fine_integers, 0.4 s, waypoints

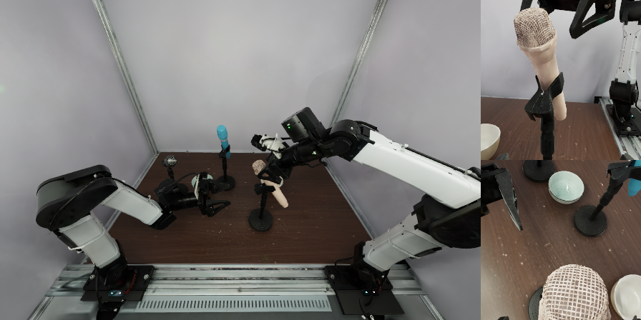R 219 -80 321, 41 56 -72, 88 -45 16, 78. L 187 50 223, 8 -99 15, -100 -8 2, 73. Camera -187 11 670, 79 -2 -62, -1 -100 2
21871,-8035,32133,-22470,-14812,-10253,7788,18705,5022,22255,11613,-10461,13198,7317

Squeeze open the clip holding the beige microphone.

19931,-10868,35243,-22600,-14501,-10506,7756,19045,5530,22922,11808,-10191,13808,7413
